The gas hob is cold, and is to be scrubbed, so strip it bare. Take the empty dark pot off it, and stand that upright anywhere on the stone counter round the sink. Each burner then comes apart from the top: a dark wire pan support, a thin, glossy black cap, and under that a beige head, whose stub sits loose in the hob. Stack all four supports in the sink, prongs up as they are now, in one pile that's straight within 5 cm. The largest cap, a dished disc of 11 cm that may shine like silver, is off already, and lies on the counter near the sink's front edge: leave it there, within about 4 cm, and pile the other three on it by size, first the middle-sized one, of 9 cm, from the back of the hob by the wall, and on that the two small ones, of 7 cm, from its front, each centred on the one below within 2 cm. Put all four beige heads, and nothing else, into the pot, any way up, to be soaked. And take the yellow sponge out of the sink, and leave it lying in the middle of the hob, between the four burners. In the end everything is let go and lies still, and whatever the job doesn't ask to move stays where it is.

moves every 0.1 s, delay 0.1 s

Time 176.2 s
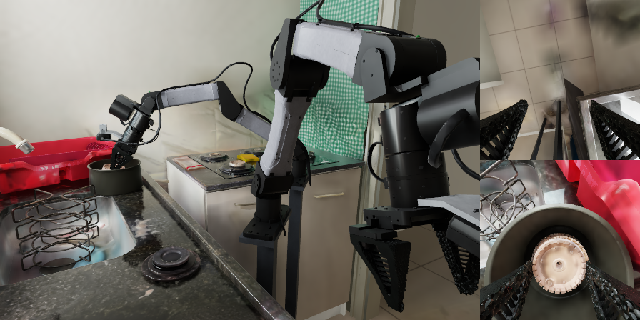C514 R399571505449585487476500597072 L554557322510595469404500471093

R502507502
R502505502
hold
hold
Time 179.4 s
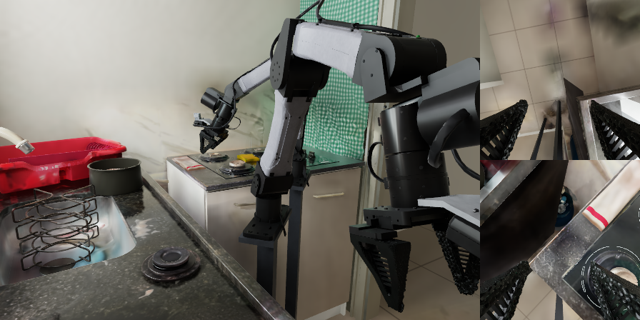C514 R476567562458589516537500593086 L554557322510595469404500471093

R557513545499509499500
R556514544499508499500
R555513542499508499500
R545512533500505499500
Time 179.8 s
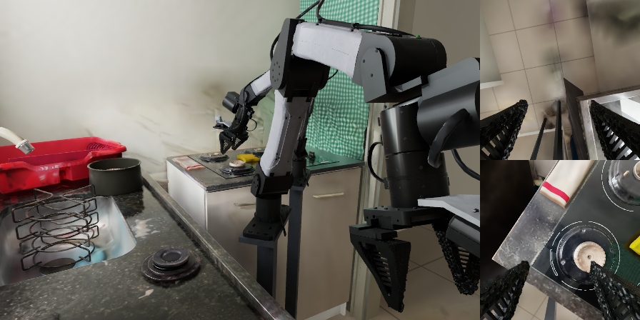C514 R496572579465591522553500585086 L554557322510595469404500471093

R536509525500503500500
R519505512
R508504504500497502500
R501503498499496502500
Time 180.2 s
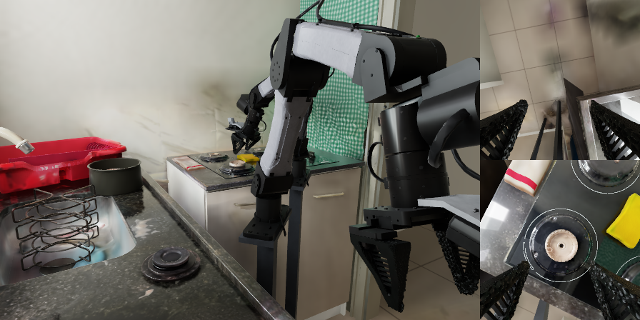C514 R505573586467591525557498582086 L554557322510595469404500471093

R502504497499497502500
R502504497
R503504497
R501502498
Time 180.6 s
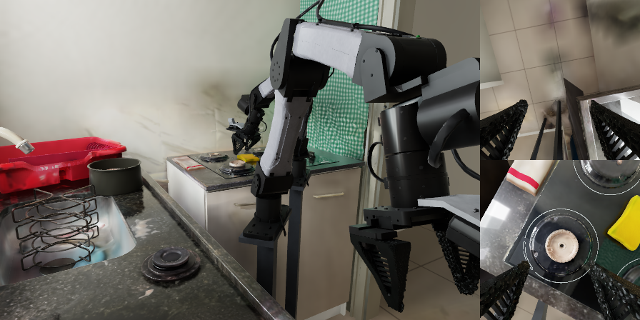C514 R505574585466591523555499583086 L554557322510595469404500471093

hold
hold
hold
hold
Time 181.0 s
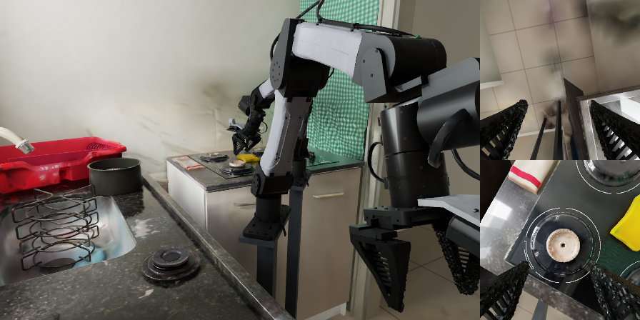C514 R505574585465591522555501584086 L554557322510595469404500471093

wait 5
R495511506
R489522512
R490531510498501498500
R494537503495501496500
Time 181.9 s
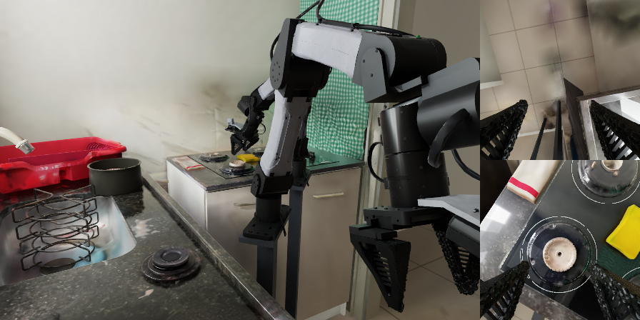C514 R502577590462589526555499584086 L554557322510595469404500471093

R497532499496500497500
R499529497496501497500
R501522495496501497500
R501515495497501497500
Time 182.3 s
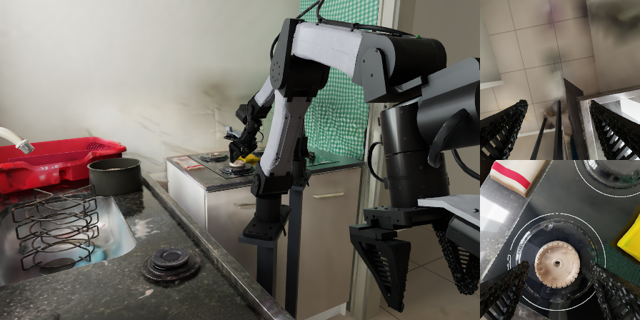C514 R501585591463590525555499584086 L554557322510595469404500471093

R500510496497501498500
R500508497497501498500
R500508496497501498500
R500508496498501498500
